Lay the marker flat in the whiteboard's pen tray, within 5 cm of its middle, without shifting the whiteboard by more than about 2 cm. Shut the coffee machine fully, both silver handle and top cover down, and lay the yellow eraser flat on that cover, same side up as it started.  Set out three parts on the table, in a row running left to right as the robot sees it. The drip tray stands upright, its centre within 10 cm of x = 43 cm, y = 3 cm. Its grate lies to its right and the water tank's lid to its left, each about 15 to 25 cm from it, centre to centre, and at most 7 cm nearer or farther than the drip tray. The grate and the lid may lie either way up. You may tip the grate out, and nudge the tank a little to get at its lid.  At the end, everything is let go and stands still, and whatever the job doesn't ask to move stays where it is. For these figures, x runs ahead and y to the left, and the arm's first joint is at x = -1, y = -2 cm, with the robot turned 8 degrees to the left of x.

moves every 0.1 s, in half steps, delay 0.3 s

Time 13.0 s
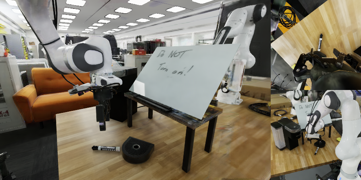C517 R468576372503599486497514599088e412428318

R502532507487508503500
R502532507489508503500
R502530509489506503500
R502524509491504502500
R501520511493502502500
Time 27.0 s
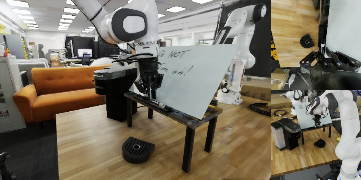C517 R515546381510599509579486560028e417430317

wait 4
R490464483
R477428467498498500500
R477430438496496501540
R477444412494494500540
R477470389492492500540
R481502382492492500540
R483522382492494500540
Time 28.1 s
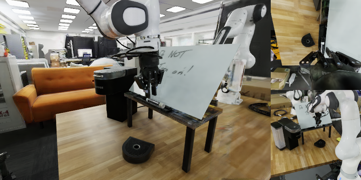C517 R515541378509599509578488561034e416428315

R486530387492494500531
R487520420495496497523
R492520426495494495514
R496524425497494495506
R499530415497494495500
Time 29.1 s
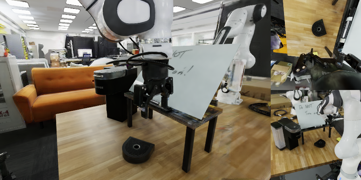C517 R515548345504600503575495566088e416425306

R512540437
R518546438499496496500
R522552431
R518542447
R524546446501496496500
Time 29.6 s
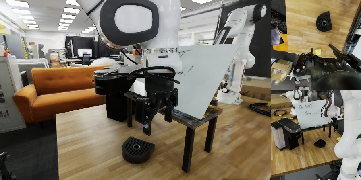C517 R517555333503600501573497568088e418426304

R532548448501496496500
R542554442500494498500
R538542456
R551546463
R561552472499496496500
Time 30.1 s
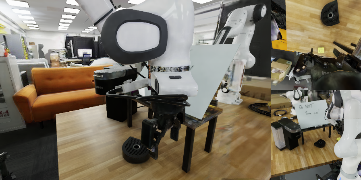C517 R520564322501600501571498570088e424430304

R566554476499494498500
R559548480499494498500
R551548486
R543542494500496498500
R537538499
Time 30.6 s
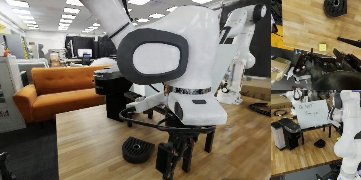C517 R527572316500600501570499572088e431436303

R532532502500496498500
R529526501
R525520500500496500500
R522516502
R518514501
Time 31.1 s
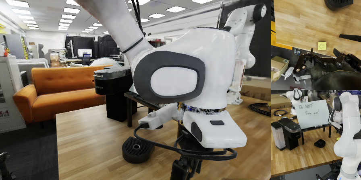C517 R533580314500600500568500574088e438444304

R516514500
R515514500
R510510501
R506504500
hold
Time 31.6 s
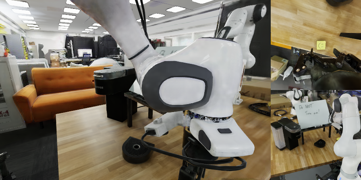C517 R536583314500600500567500574088e441447304

hold
R501496502
hold
hold
hold
hold
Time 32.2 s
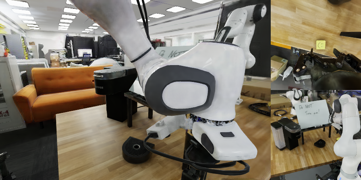C517 R537584314500600500567500574088e442449304

hold
R496528499500498500484
R492558498500498500484
R492572498498498500487
R499578496
R509574498
R515558500
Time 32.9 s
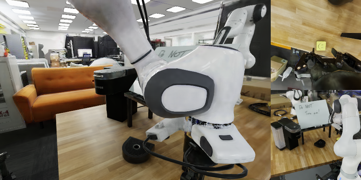C517 R536587314498600501566501575074e443450305

R516544500501500494500
R516526500501500494500
R516512500501500494500
R516504500500500494500
R515502500500500494500
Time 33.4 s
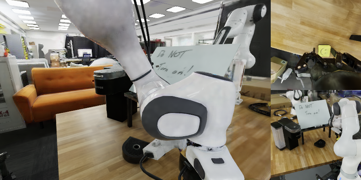C517 R534598314497600500566502575072e447456306

R512504501500500494460
R510504501500500494460
R508506500499500496460
R504506499499500496460
R502504499499500498460
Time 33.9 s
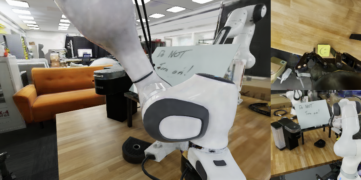C517 R535599314498600500566501575060e447457306

R500502500500500498460
R498502500500500500460
R496502499500500500460
hold
hold
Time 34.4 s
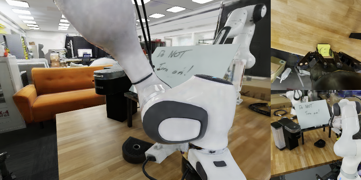C517 R536599314500600500566500575048e447457306

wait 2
R496470499
R496440499
R496442499
R492446498
R488458497
R484470496
R485476494
R485478494
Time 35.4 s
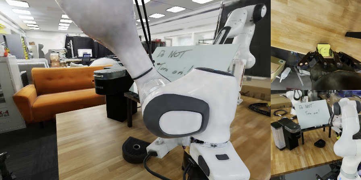C517 R538595314502600501566498575048e446455305

R487478495
R491480496
R494488499
R496496499
hold
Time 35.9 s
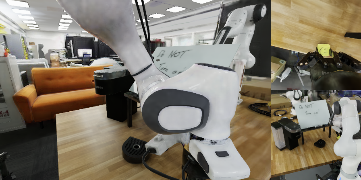C517 R537593314500600501566499575048e445454305

R500506498
R502506499
R505504497
R506504500
R506504500
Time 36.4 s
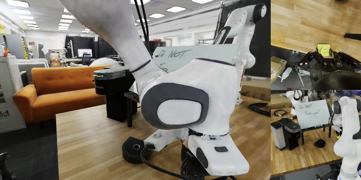C517 R535592314499600501566500575048e444452305

R506504501
R506504501
R506504501
R484464513500488498490
R461426525500476498490
R433394545503470497490
R404374560505470497490
R414398546505478497490
R402402551505480497490
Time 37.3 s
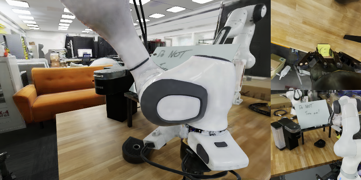C517 R535589315500600499561500579048e442449306

R397404554505480497490
R390400567505478497490
R387394580505478497490
R387390589505480497490
R388392591505482497490
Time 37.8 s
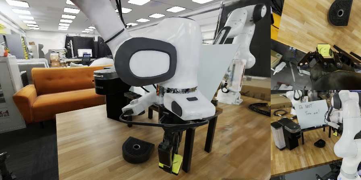C517 R522571326502600501549498587048e429434306

R393394595503484497490
R397398597502486499490
R404402601502488499490
R410406603502488499490
R423418592500490498490
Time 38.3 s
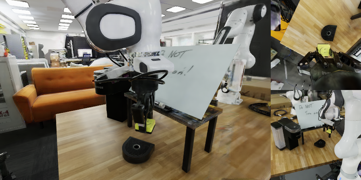C517 R506554345504600503535495593048e412423304

R434430580500492500490
R445440571498494500490
R463456548
R470456552498498500490
R470454560500498500490
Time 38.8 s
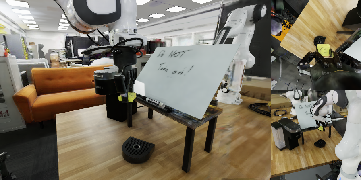C517 R491539364504600505526494597048e401418302

R467448572500498500490
R472456561
R472454563498498500490
R471454565498496501490
R469450575
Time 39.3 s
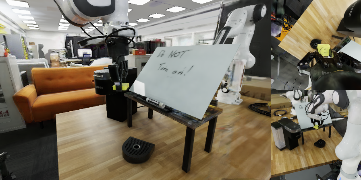C517 R484531377504600505521494598048e398417303

R475458564498498501490
R476460568498498501490
R477464573498498501490
R475462582498496501490
R482472572
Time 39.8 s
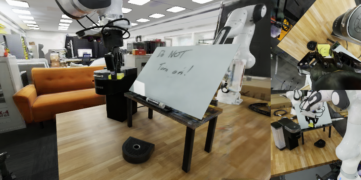C517 R479525387504600505517495598048e397417304

R481472576496498501490
R478472579495498503490
R475468589495496503490
R481474576
R480476579497498503490
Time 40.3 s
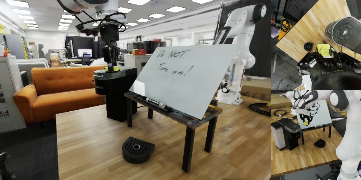C517 R474518398503600504513496599048e397418308

R477478581497498503490
R471476590495496503490
R476482577
R477500573497496503490
R479514565497494503490
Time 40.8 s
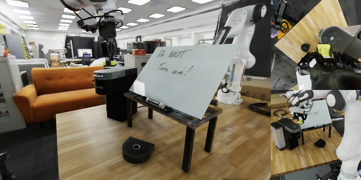C517 R468514411502600502508498600048e399421314

R483522560497494503490
R484524554497494503490
R490516541
R495516528
R499516518
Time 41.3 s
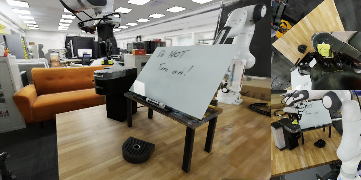C517 R463514422501600501503499600048e401424320

R501516513
R499516512
R501516513
R501512513
R501514513
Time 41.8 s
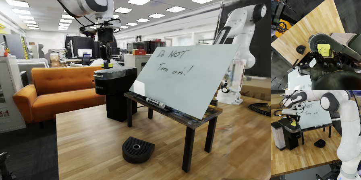C517 R462519425500600499501501600048e403426323

R500516515
R502512515
R502510515
R502506515504502499523
R502502515505502497523
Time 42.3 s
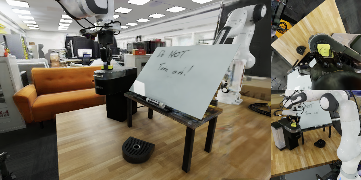C517 R462521425499600498501502600048e403427324

R502502515505502497523
R502502515505502497517
R499502512502502499508
R498504508
R499502504
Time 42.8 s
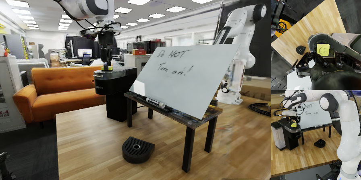C517 R462521425499600499501501600066e404427324

hold
hold
hold
hold
hold
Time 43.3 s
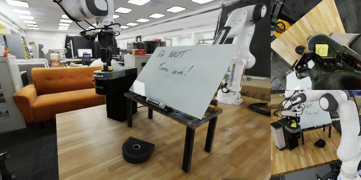C517 R462522426500600499502501600070e404427325

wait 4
R492462500502494499500
R481426501503486495500
R470428528504476491518
R459442547505468489518
R456466561503466488515
R456492574501464488507
R464506584501462488500
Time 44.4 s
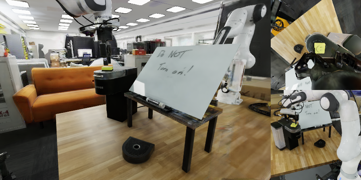C517 R460513431505600504496496600081e402427324

R471514590502462486500
R473516590502460486500
R472512586502462486500
R472506576502464486500
R481502557501472490500
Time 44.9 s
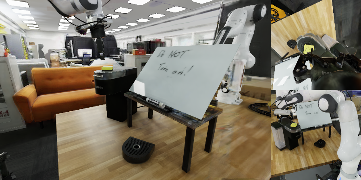C517 R453512443511599506478496597088e400428328

R490506547501474490500
R498512541500476492500
R501516537500478492500
R499518535500480494500
R498516531500482494500
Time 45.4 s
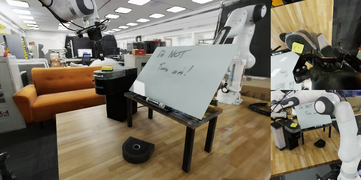C517 R448513455518598510461497592088e400433334

R497512528500484494500
R497510526500484494500
R496510526498484493500
R496510524497484495500
R497508520499488496500
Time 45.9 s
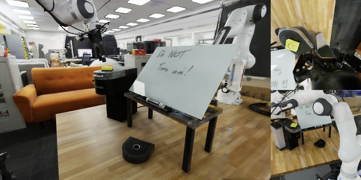C517 R448516459521597512455498589088e401435337

R498506514499490498500
R499504510499492498500
R498502508499492498500
R499502506499492498500
R497502505499492498500
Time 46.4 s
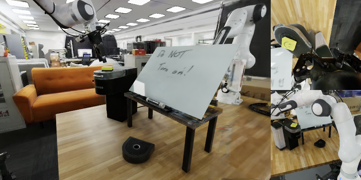C517 R448517461522597513452499588088e401436338

R499502506498494500500
R501502502
hold
hold
hold
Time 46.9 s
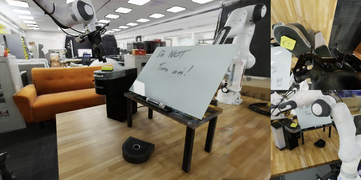C517 R448517462522597513449500586088e400437339

hold
R496500499
R494500499
R500530502
R503560505
R508582508
R514570518
